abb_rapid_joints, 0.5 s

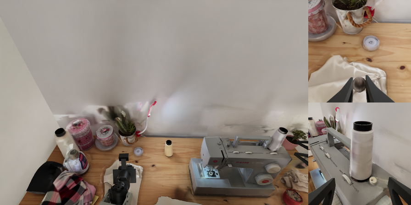R joints 7 -82 21 79 -78 24 55, 535 -539 345, 63 75 -17, 77 -64 0, 71. L joints -10 12 -12 -103 20 31 -20, 563 194 147, 84 4 -54, 5 -100 1, 17. Torso joints -150. Base. Camera 153 62 877, 79 0 -61, 1 -100 1
T_ROB_R: MoveAbsJ [7.2,-81.6,21.0,78.5,-77.6,24.3,55.3], vmax, fine, tool0;
T_ROB_R: g_MoveTo 70.8;
T_ROB_L: MoveAbsJ [-10.2,11.7,-12.2,-102.8,19.9,31.2,-20.1], vmax, fine, tool0;
T_ROB_L: g_MoveTo 16.9;
Set_torso [-150.0];
Set_base [0.0,0.0,0.0];

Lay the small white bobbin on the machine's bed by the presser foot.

T_ROB_R: MoveAbsJ [7.1,-81.5,21.0,78.5,-77.5,24.3,55.4], vmax, fine, tool0;
T_ROB_R: g_MoveTo 71.9;
T_ROB_L: MoveAbsJ [-11.0,10.7,-18.1,-104.9,17.8,31.2,-20.0], vmax, fine, tool0;
T_ROB_L: g_MoveTo 1.8;
